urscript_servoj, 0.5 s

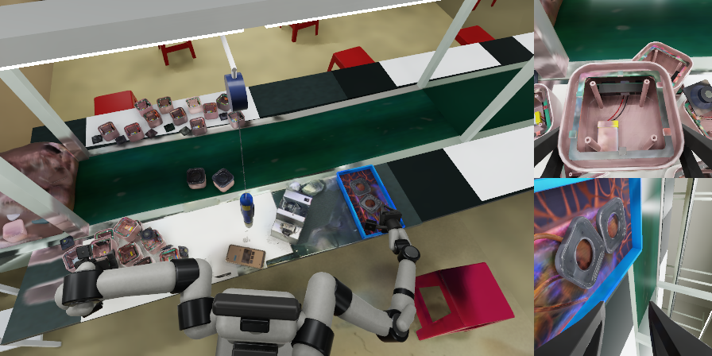R joints 16 63 21 -90 -33 -28 -11, 498 -490 152, 90 14 -42, 41 8 91, 35. L joints -4 123 -71 -106 112 -47 -25, 193 618 182, 78 28 -55, 34 -94 1, 83. Camera -82 -20 1304, 51 3 -86, 8 -100 2
servoj([0.2717, 1.1062, 0.3641, -1.5655, -0.5803, -0.4958, -0.1888]) # right
rq_move(155) # right
servoj([-0.0692, 2.1514, -1.2315, -1.8546, 1.9630, -0.8137, -0.4423]) # left
rq_move(20) # left

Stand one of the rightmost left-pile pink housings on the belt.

rq_move(153) # right
servoj([-0.0718, 2.1345, -1.1612, -1.8312, 1.9375, -0.7853, -0.4361]) # left
rq_move(49) # left
